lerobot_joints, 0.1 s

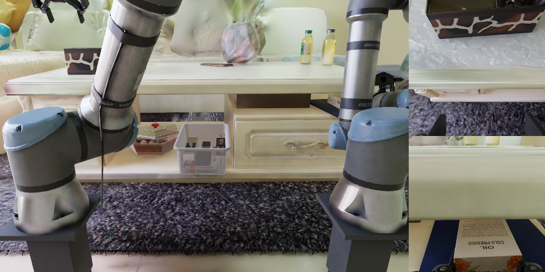R joints -102 -129 -149 82 101 -4, 463 -530 28, 96 0 -28, 0 -100 0, 58. L joints -43 -53 -110 -85 71 42, 368 418 321, 48 3 -88, 1 -100 -3, 88. Camera -554 2 277, 94 1 -33, 1 -100 -1
{"right_j1.pos": -101.7, "right_j2.pos": -129.3, "right_j3.pos": -149.5, "right_j4.pos": 82.2, "right_j5.pos": 101.3, "right_j6.pos": -3.6, "right_grip.pos": 66, "left_j1.pos": -43.3, "left_j2.pos": -52.7, "left_j3.pos": -110.3, "left_j4.pos": -85.3, "left_j5.pos": 71.2, "left_j6.pos": 42.2, "left_grip.pos": 100}

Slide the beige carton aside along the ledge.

{"right_j1.pos": -105.2, "right_j2.pos": -127.4, "right_j3.pos": -150.1, "right_j4.pos": 80.5, "right_j5.pos": 107.3, "right_j6.pos": -5.5, "right_grip.pos": 20, "left_j1.pos": -43.3, "left_j2.pos": -52.7, "left_j3.pos": -110.3, "left_j4.pos": -85.3, "left_j5.pos": 71.2, "left_j6.pos": 42.2, "left_grip.pos": 100}
